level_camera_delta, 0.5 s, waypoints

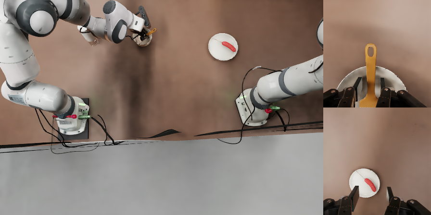R 426 755 745, -5 100 -8, 95 7 30, 51. L -95 1076 647, 41 90 15, 33 0 -94, 35. Camera 1116, 0 98 17, 100 0 0

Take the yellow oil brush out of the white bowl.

R501558454504482499499 L500499500499499500466
